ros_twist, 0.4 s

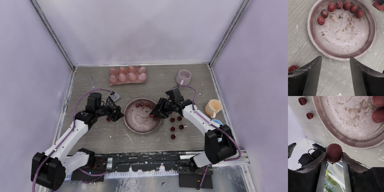R 276 -58 137, 20 66 -73, -22 -69 -69, 30. L 271 144 168, 48 -69 -53, -76 -63 14, 55. Camera -105 -13 1002, 50 2 -86, 5 -100 0

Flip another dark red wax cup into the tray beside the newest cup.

right_twist: {linear: {x: -0.003, y: -0.006, z: -0.072}, angular: {x: -0.65, y: 0.09, z: -0.27}}
right_gripper: {position: 0.023}
left_twist: {linear: {x: 0.015, y: 0.091, z: -0.076}, angular: {x: 0.52, y: 0.41, z: 0.23}}
left_gripper: {position: 0.055}
